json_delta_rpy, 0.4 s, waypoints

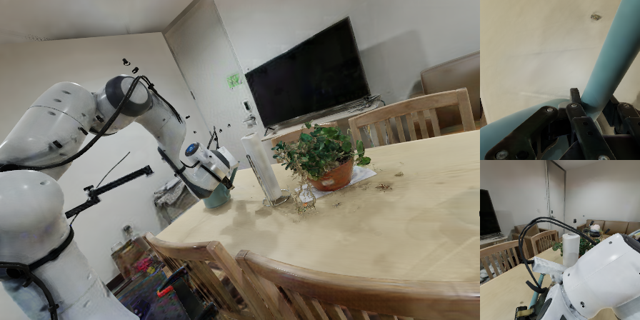R 604 451 79, 45 47 -76, -16 -79 -59, 24. Camera 159 -549 426, 47 85 -22, 75 -52 -40

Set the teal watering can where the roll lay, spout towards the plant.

{"arm": {"position": {"x": 10.4, "y": 5.4, "z": -3.6}, "rotation": {"roll": 1.2, "pitch": -1.0, "yaw": 0.0}, "grip": 0.61}}
